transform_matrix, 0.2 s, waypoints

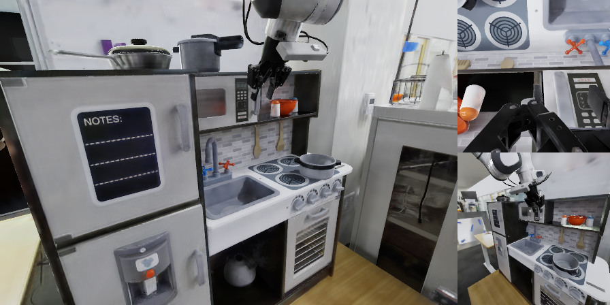R 684 -130 295, 46 -3 -89, 6 100 0, 54. Camera 157 332 342, 80 -51 -30, -55 -84 -4
matrix: -0.888 0.056 0.457 0.684 0.048 0.998 -0.028 -0.130 -0.458 -0.002 -0.889 0.295; gripper: 0.054

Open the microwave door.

matrix: -0.873 0.073 0.483 0.703 0.064 0.997 -0.035 -0.129 -0.484 0.001 -0.875 0.288
